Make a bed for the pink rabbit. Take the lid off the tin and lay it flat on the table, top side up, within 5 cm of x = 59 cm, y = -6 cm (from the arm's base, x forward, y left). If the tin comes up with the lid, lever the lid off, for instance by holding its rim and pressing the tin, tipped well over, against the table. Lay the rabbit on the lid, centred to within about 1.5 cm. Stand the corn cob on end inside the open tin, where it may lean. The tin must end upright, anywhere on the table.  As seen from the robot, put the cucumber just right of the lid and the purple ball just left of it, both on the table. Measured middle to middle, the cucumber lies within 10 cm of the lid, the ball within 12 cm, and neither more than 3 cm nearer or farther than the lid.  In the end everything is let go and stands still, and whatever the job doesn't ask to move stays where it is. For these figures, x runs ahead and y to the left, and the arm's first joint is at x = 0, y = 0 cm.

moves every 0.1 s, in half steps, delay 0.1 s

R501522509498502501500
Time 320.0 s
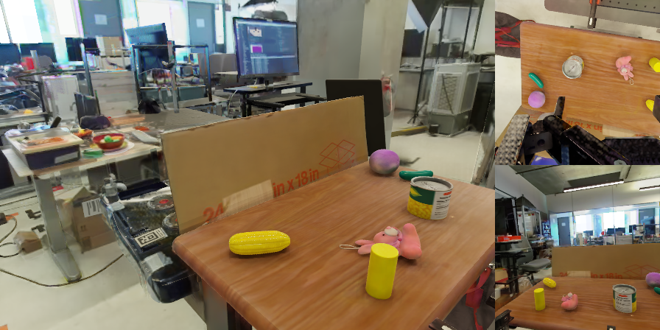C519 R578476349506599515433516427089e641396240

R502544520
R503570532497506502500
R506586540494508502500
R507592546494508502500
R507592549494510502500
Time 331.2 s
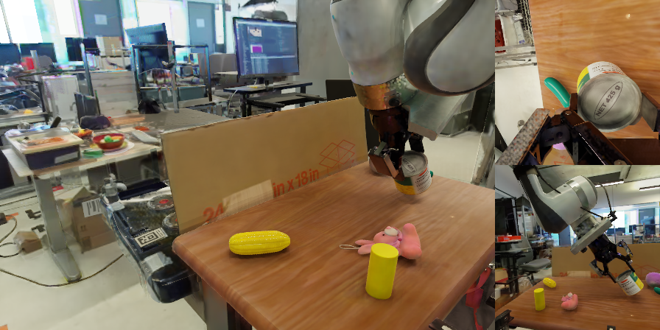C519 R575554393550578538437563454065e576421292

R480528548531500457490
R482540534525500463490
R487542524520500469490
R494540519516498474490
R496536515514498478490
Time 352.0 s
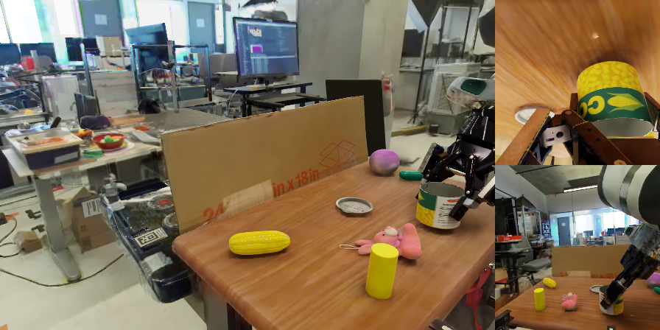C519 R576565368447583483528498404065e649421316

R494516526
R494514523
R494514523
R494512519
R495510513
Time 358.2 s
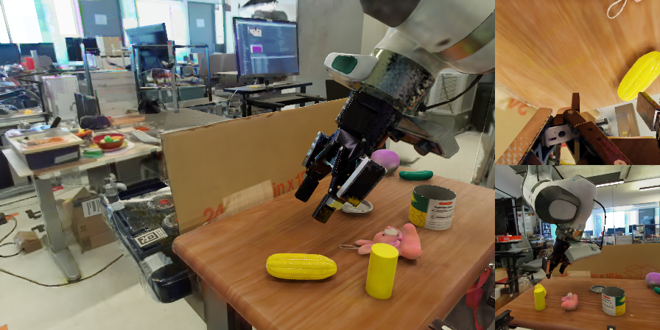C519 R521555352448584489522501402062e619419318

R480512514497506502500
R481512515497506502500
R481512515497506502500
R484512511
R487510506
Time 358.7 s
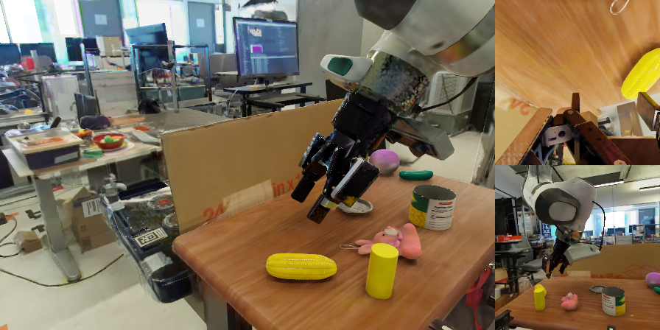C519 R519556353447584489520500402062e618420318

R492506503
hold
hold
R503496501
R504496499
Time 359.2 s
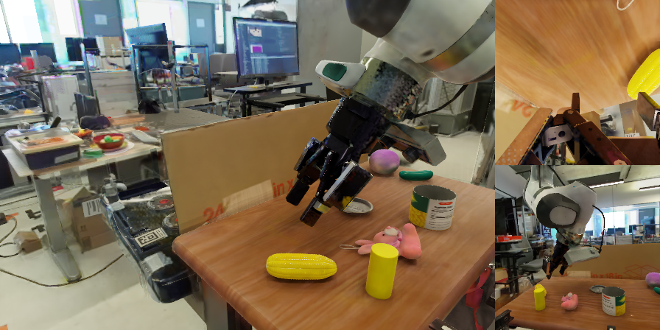C519 R518557354446583489519500402062e618422320

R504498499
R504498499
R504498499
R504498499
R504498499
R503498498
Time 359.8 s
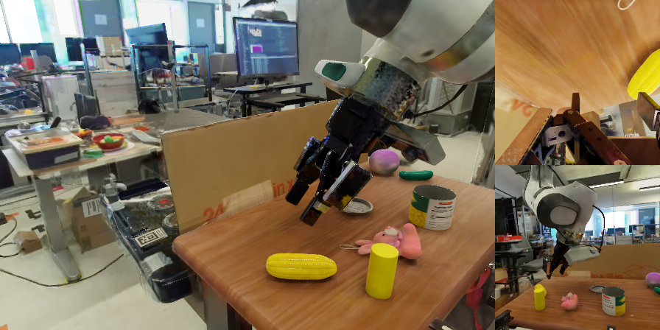C519 R518557354446584489519500402062e617420319

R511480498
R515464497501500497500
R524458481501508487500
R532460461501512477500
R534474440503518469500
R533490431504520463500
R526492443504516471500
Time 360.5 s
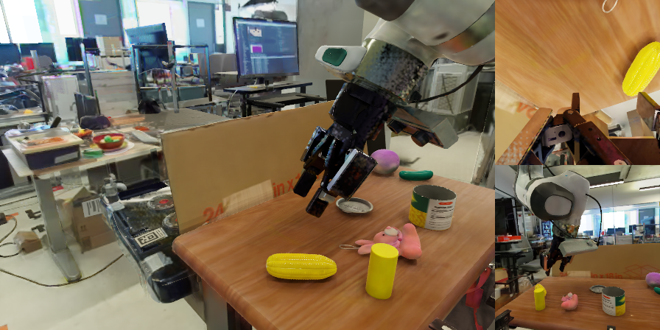C519 R521553350456589494511499401062e612414310

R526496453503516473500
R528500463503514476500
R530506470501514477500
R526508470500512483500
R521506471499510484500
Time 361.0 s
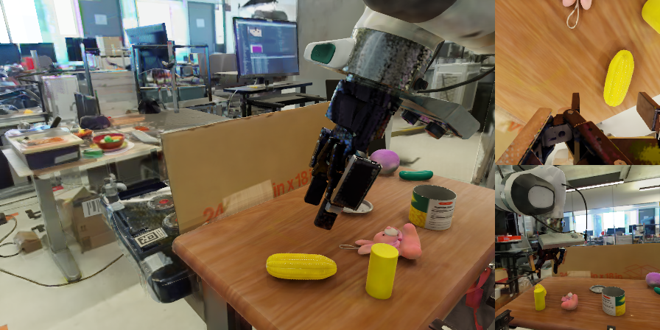C519 R523553344469595500501501400062e601407298

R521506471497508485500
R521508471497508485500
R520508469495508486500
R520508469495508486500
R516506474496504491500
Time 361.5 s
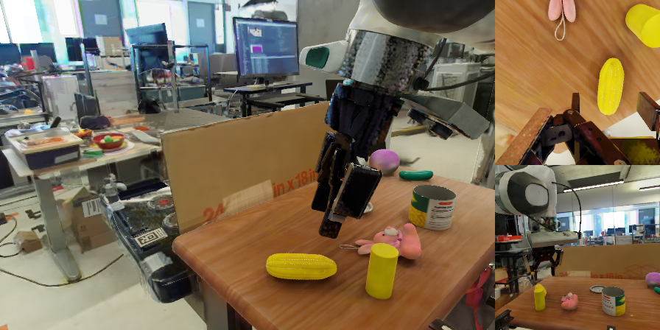C519 R524554341476597502495501400062e597406293

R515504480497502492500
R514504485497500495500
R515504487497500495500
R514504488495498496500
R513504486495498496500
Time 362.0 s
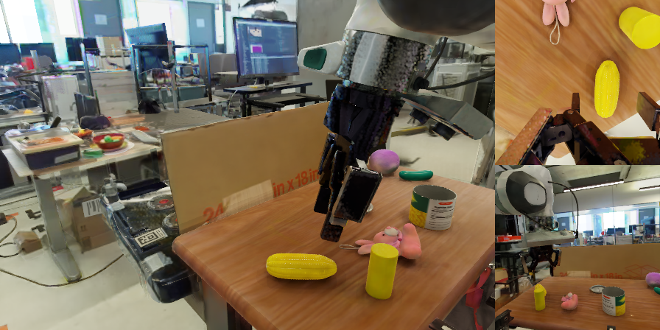C519 R525554340478597503494502400062e596406291

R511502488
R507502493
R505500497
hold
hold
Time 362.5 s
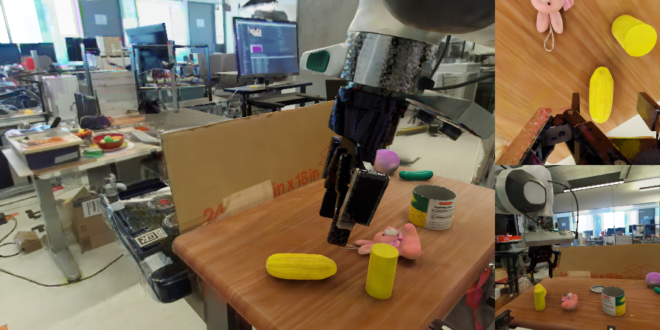C519 R526555338479598501494500400062e596406291

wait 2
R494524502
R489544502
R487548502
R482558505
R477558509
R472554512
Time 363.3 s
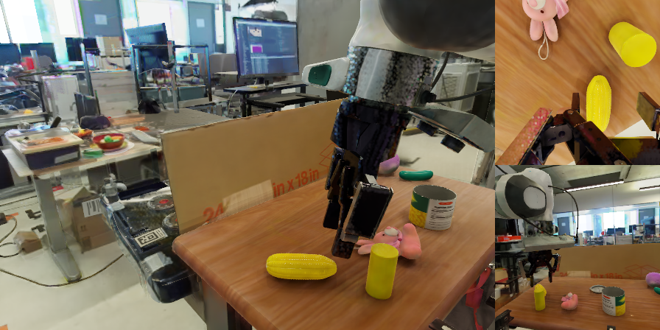C519 R527560337481598500494498400062e595408293

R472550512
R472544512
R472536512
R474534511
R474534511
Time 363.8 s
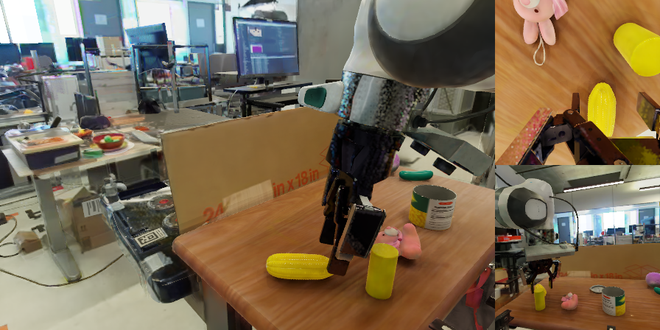C519 R526565337481598499494498400062e592411297

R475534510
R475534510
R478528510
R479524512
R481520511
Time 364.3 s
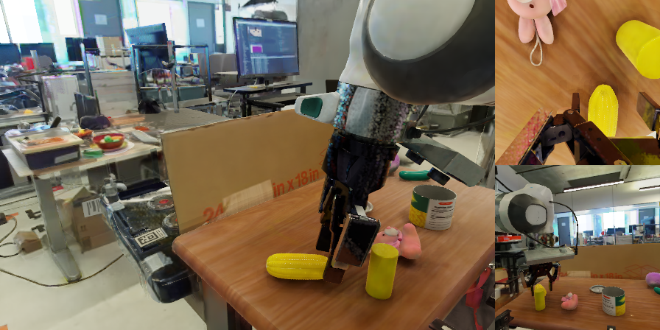C519 R525567337480598499494498400062e590413298

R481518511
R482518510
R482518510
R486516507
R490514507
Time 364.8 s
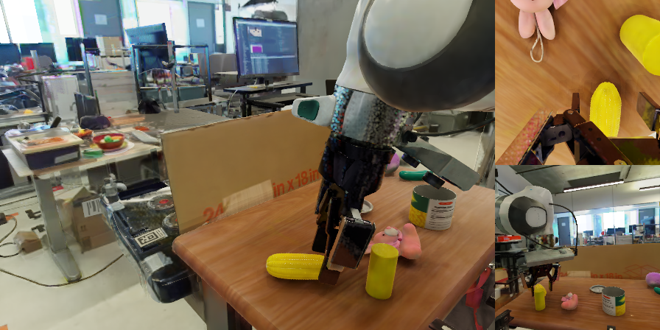C519 R524568338480598500494499400062e589414299

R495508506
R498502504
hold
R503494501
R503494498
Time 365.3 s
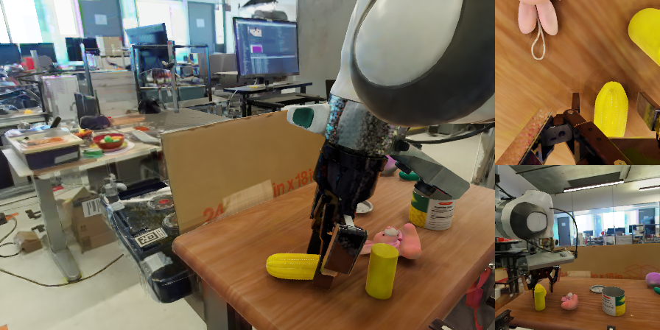C519 R522570339479598501494500400062e588416300

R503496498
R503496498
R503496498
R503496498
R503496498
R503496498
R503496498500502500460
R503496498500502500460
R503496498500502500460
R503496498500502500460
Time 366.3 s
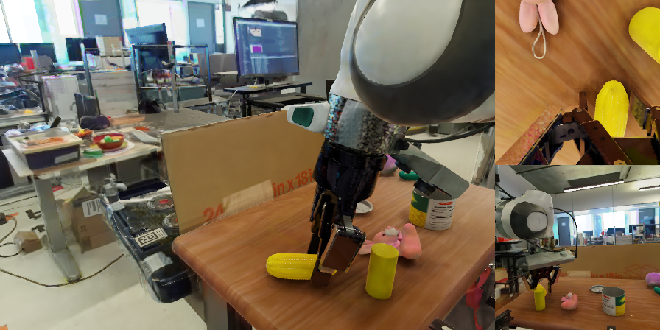C519 R522570339479598501494500400044e588416300

R503498498500502500461
R503498498500502500470
R502500499500502500473
R500500500500502500473
R498500501500502500473
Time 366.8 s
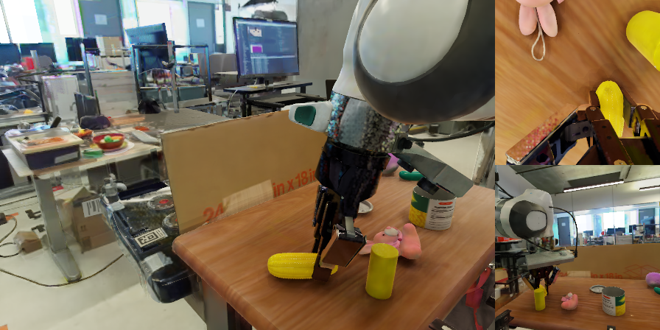C519 R523569338479598501494500400027e588415300

hold
hold
hold
hold
R500476500500500493490
R500452500500500486490
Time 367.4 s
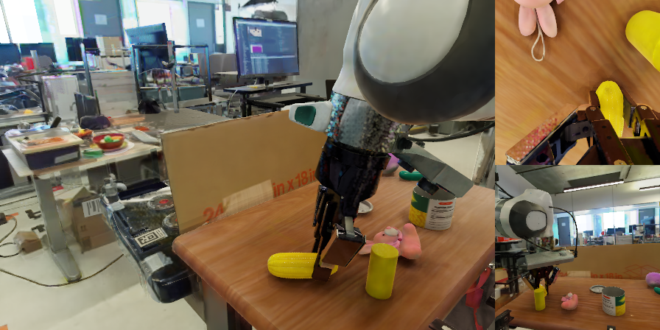C519 R523569339480598502493500400027e588414297

R512422504498500472490
R521398510495500462490
R540402523495502455490
R558416535495504450490
R575442545495504447490
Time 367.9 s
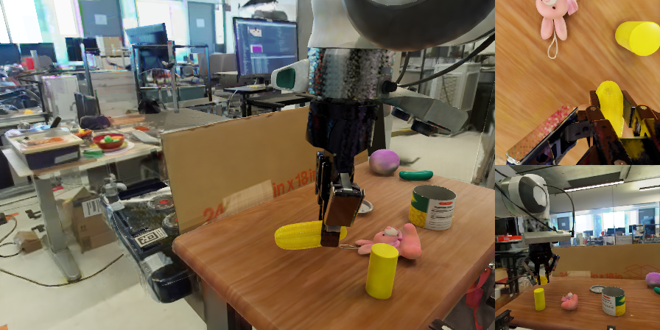C519 R527556340498600500493500400027e589408287

R582464552496504445490
R583476557495502443490
R581480558495502443490
R576484561496502442490
R575486563496502442490
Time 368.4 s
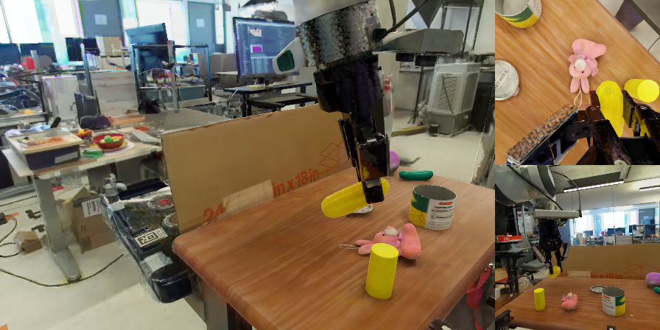C519 R545545348534594496490499401027e589407286

R574488565495502440490
R574488565495502440490
R574486568495502440490
R574484568495502440490
R573482566495502440490
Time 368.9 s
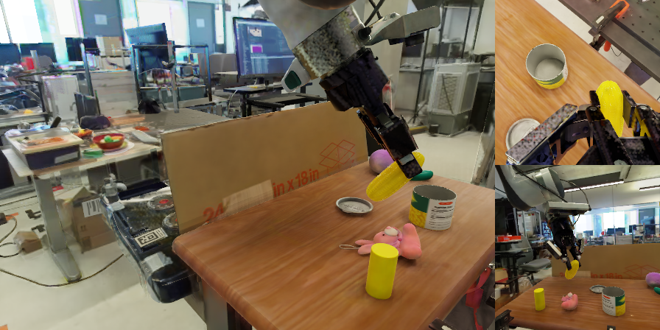C519 R560540356563577492488499401027e581414291

R573482566494502439490
R572482565492500440490
R566484564490500444490
R546490553492498457490
R540494548491500462490
